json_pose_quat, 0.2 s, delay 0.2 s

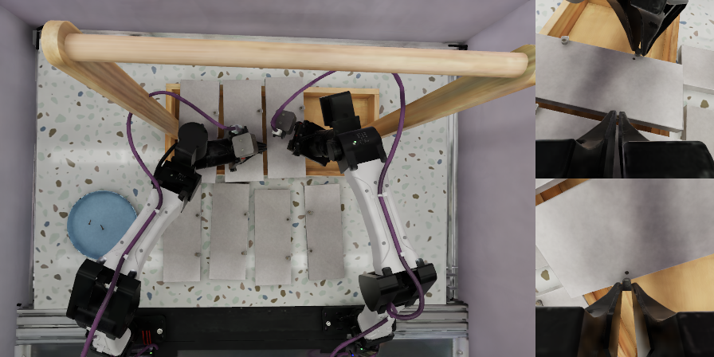R 452 -163 86, 9 41 -91, 93 -36 -7, 9. L 458 -52 97, 19 -95 -26, -97 -22 10, 5. Camera 378 -20 900, 1 -6 -100, -2 -100 5
{"right": {"position": [0.452, -0.163, 0.086], "rotation": [0.150, -0.810, -0.545, -0.158], "gripper": 0.009}, "left": {"position": [0.458, -0.052, 0.097], "rotation": [0.408, 0.639, -0.472, 0.449], "gripper": 0.005}}

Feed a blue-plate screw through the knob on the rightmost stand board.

{"right": {"position": [0.457, -0.161, 0.099], "rotation": [0.139, -0.806, -0.545, -0.184], "gripper": 0.004}, "left": {"position": [0.463, -0.065, 0.120], "rotation": [0.415, 0.598, -0.490, 0.480], "gripper": 0.000}}
